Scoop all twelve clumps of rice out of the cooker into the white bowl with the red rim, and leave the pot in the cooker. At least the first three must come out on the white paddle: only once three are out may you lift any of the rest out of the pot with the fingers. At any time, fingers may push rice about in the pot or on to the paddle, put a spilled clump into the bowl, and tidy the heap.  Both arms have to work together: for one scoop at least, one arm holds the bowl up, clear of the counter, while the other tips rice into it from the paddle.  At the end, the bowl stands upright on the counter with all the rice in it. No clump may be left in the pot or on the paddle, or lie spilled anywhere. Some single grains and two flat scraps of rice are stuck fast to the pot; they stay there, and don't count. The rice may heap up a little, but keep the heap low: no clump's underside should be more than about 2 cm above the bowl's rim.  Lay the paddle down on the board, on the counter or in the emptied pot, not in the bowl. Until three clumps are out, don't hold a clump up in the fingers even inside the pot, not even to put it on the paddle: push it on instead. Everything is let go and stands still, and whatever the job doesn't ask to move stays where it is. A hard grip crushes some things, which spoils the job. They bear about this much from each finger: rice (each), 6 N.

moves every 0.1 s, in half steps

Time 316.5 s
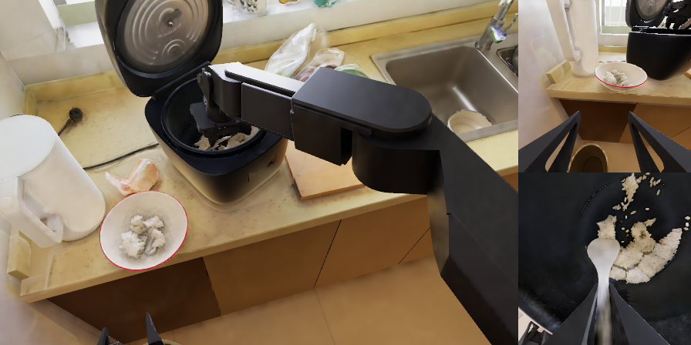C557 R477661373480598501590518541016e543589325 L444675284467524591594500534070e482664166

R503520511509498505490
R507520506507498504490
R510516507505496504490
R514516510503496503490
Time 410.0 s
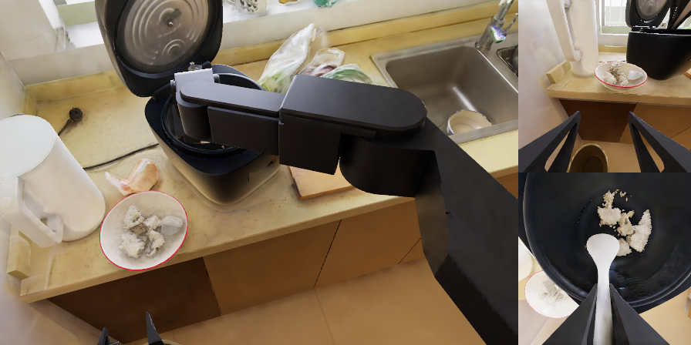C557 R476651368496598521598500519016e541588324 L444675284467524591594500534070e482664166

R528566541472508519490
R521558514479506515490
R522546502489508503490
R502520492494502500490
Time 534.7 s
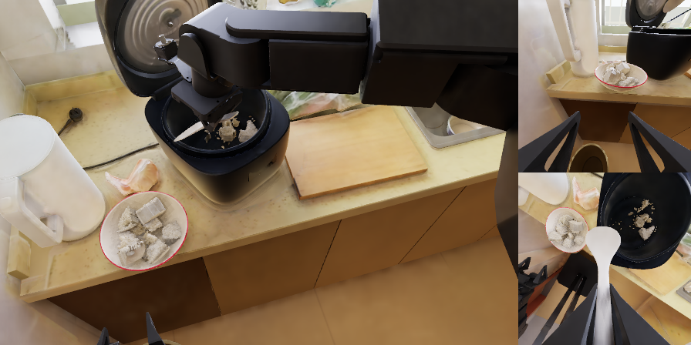C557 R482619349489599507563502578017e561558326 L444675284467524591594500534070e482664166

R495490503
R494492500
R496494499
R498496499
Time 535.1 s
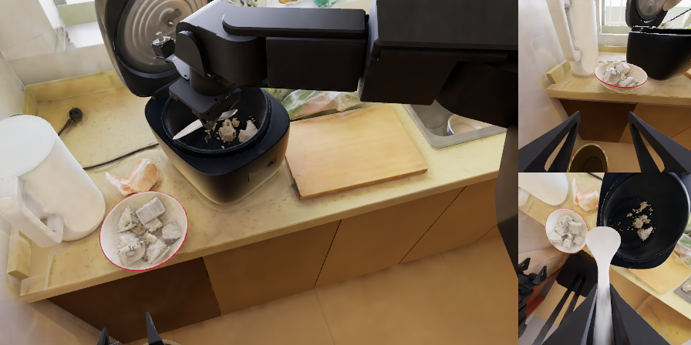C557 R482618349490599508563500578017e560557325 L444675284467524591594500534070e482664166

hold
hold
hold
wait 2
R527514537502494492490
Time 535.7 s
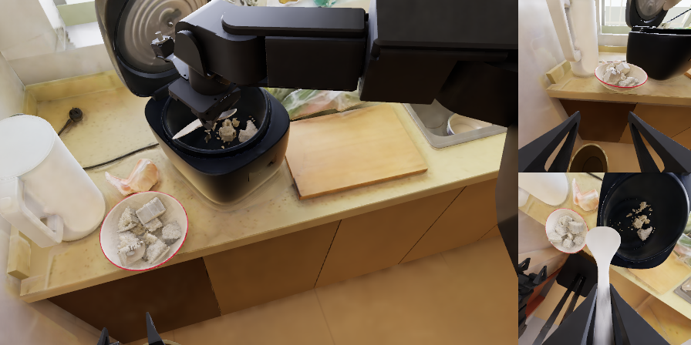C557 R481618349490599507560500580017e560557325 L444675284467524591594500534070e482664166

R552528573504488485490
R572540602507492481490
R581548607505496483490
R584570597504496480490e500522506
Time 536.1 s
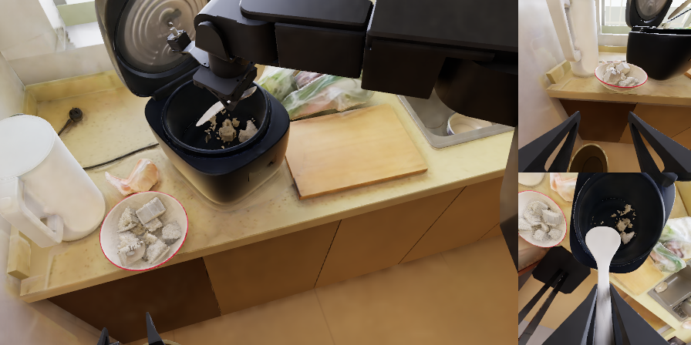C557 R491623365500599513549488587017e560558326 L444675284467524591594500534070e482664166

R579592585504494478490e488532507
R574600574505492474490
R563604564505490476490
R528588533503494474490
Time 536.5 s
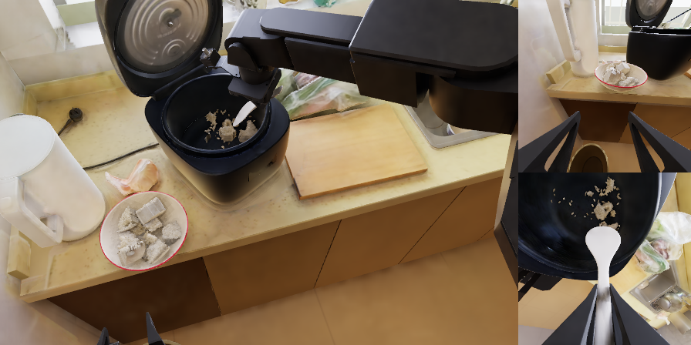C557 R503637379512598519540478589017e558563327 L444675284467524591594500534070e482664166

R499562510506498473490
R470542497508496467490
R466540496505498462490
R482540499502502478490
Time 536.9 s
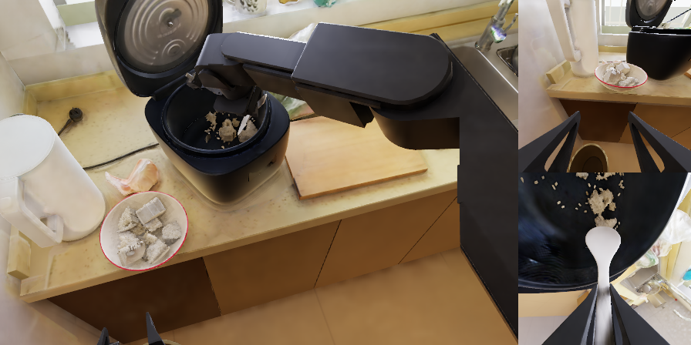C557 R498645379534591524530465589017e541570323 L444675284467524591594500534070e482664166

R499530502502504494490e487534501
R522512511e518516509
R518516503495506503490
R517520499496504501490
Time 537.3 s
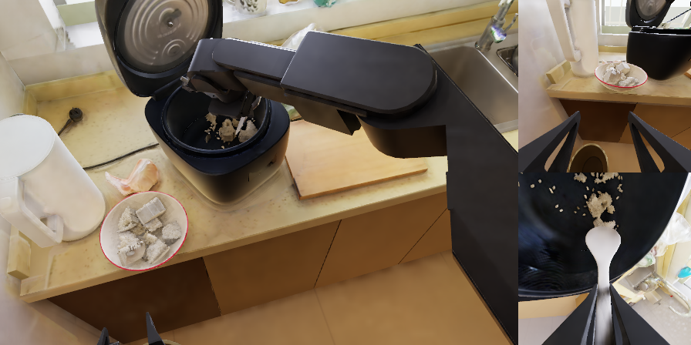C557 R497645381536589527530462588017e538573322 L444675284467524591594500534070e482664166

R515522498496504501490
R513516498
R506510500
R501502498
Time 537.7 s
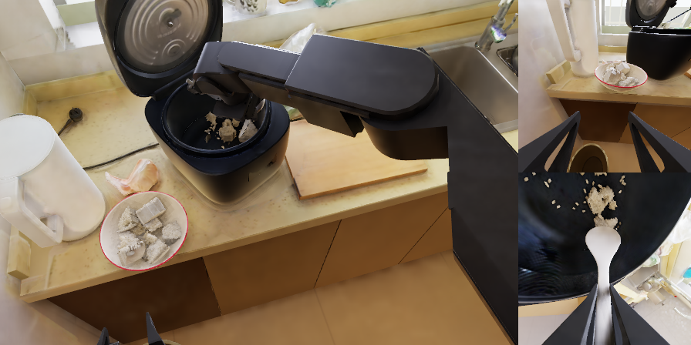C557 R499647381536590524532464588017e539574323 L444675284467524591594500534070e482664166

hold
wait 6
R499506502501498498490
R498512501503496497490
R495516503506496495490
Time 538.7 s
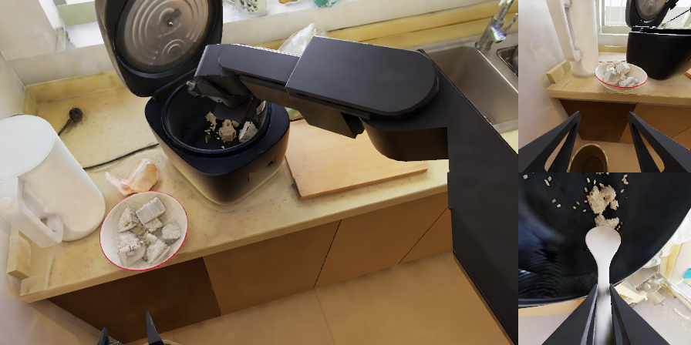C557 R500649380536590525531463588017e539575323 L444675284467524591594500534070e482664166

R492516500507496496490
R490514499507496498490
R487512496505494497490
R484514497503494497490e490520497
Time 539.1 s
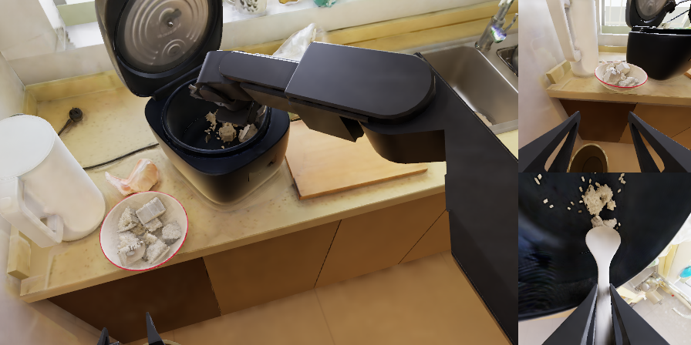C557 R500651382537589528530460587017e539576323 L444675284467524591594500534070e482664166

R482516497503496497490e487524496
R474518490
R476512495
R476516495
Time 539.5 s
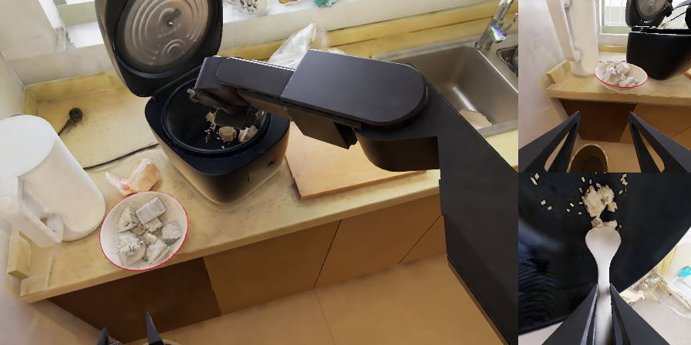C557 R499653382538588529529459586017e538579323 L444675284467524591594500534070e482664166

R478516496
R480516496500494500490
R481512501502494501490
R485504502
